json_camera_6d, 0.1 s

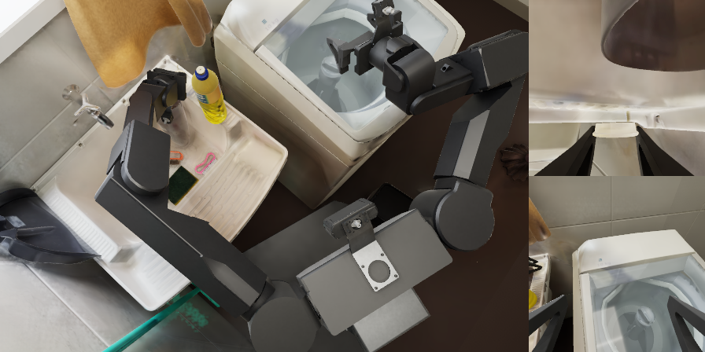R 180 -303 689, -48 -68 56, 85 -53 9, 99. L -248 -287 952, 13 -55 83, -98 -18 4, 39. Base. Camera 1127, 0 -25 -97
{"right": {"position": [0.180, -0.303, 0.689], "rotation": [-0.231, -0.514, -0.826, 0.845, -0.527, 0.091], "gripper": 0.099}, "left": {"position": [-0.248, -0.287, 0.952], "rotation": [-0.130, 0.817, 0.562, -0.983, -0.182, 0.036], "gripper": 0.039}, "base": [0.000, 0.000, 0.000]}

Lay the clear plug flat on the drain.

{"right": {"position": [0.180, -0.303, 0.690], "rotation": [-0.231, -0.514, -0.826, 0.845, -0.526, 0.091], "gripper": 0.099}, "left": {"position": [-0.243, -0.278, 0.945], "rotation": [-0.126, 0.817, 0.563, -0.983, -0.179, 0.040], "gripper": 0.034}, "base": [0.000, 0.000, 0.000]}
